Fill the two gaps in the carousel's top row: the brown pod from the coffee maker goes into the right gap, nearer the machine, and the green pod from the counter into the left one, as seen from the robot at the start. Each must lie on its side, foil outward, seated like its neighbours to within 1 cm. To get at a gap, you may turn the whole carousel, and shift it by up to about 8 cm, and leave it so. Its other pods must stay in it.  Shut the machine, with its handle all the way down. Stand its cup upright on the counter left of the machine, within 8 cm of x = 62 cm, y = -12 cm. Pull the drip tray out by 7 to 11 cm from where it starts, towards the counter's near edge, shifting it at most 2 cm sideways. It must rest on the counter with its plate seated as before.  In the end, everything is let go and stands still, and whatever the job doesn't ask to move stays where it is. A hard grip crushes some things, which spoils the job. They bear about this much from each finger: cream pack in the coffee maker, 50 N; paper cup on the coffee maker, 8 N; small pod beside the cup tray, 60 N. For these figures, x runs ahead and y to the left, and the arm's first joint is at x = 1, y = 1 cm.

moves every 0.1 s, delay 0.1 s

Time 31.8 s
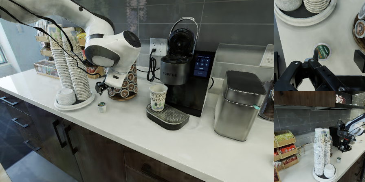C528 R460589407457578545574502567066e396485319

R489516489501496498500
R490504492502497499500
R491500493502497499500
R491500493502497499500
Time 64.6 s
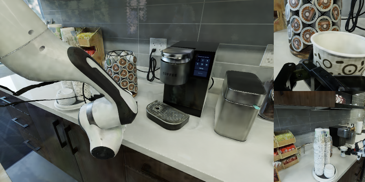C528 R483595405510506599600499490080e416493308

R496517498
R498514498
R499512498
R500508499
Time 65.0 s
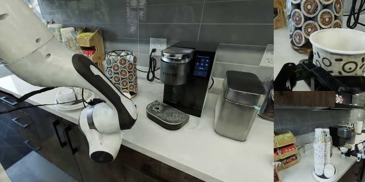C528 R482599405510506599600500490080e418495308

R501504498
R501502498
R501502498
R501502498
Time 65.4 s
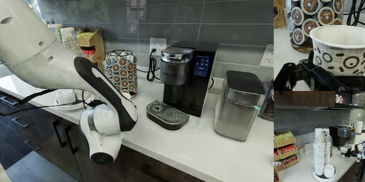C528 R482600405510506599600499490080e419496308

R500502498
R500502498
R500502499
hold
hold
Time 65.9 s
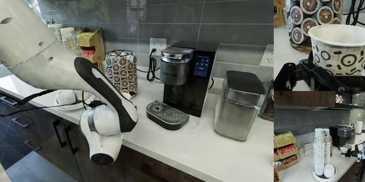C528 R482601404510506599599498490080e419496308

hold
hold
hold
hold
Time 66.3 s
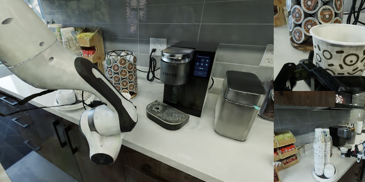C528 R482601404510506599600498490080e419496309

hold
R500499500500500500509
R500499500500500500509
R500499500500500500506
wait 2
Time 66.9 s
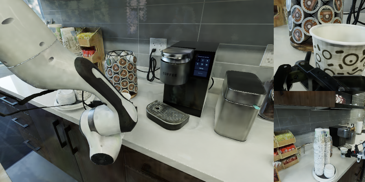C528 R482601404510506599600498490089e419496308

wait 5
R498500496
R497500492499501501500
R494500480498503501500
R492500469497504502500
R491498458496506502500
R490494450496507502500
R496488447495508501460
